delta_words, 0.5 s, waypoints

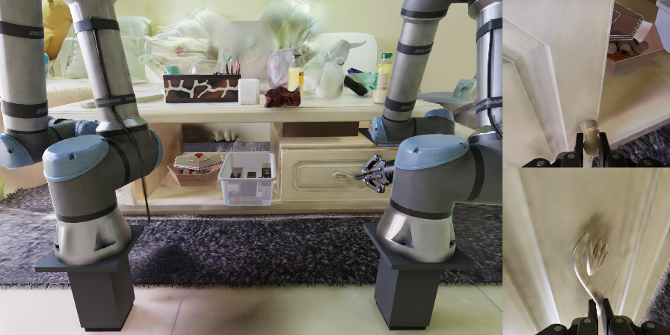R 378 383 990, -57 41 71, 0 87 -50, 9. L -452 344 979, 31 64 70, 91 0 -40, 17. Camera 493, 0 33 94, 100 1 0

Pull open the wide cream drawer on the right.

R near 40 tipaway 0 close 8 L left 20 near 40 cw 9 close 17
